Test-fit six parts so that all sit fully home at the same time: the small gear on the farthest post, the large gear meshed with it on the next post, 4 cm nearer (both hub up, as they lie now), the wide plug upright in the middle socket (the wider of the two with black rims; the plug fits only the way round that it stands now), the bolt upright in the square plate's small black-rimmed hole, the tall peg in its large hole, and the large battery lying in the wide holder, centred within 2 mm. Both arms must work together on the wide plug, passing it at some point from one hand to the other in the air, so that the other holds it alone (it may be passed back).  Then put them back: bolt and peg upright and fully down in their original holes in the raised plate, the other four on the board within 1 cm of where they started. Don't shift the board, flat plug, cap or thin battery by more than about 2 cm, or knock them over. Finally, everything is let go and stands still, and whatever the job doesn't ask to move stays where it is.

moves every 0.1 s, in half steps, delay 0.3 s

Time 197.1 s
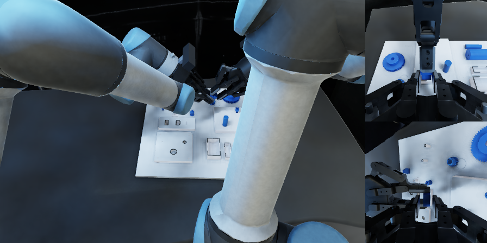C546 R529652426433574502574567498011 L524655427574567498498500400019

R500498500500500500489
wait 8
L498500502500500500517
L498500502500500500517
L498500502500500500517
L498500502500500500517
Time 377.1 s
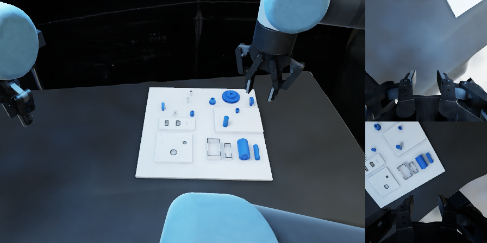C546 R545605374499600497584499446041 L423603355498600500583502444036

hold
hold
hold
hold
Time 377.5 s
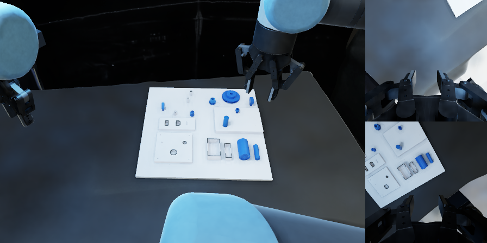C546 R545605374499600497584499446041 L423603355498600500583502444036

hold
hold
hold
hold
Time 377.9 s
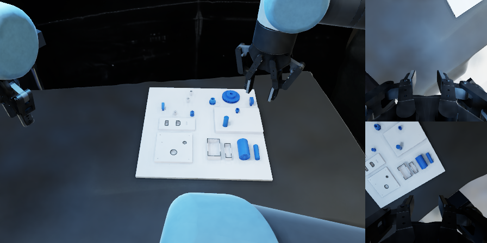C546 R545605374499600497584499446041 L423603355498600500583502444036

done
